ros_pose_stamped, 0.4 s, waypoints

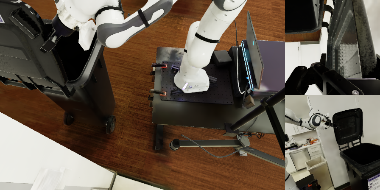R 638 164 509, 75 10 -66, 1 99 16, 78. Camera 229 645 1049, 3 -46 -89, -100 -6 -1
pose: {position: {x: 0.6379, y: 0.1643, z: 0.5091}, orientation: {x: 0.037, y: 0.910, z: 0.072, w: 0.407}}
gripper: {position: 0.0782}

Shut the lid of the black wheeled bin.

pose: {position: {x: 0.6118, y: 0.1025, z: 0.4991}, orientation: {x: 0.164, y: 0.897, z: 0.094, w: 0.400}}
gripper: {position: 0.0786}
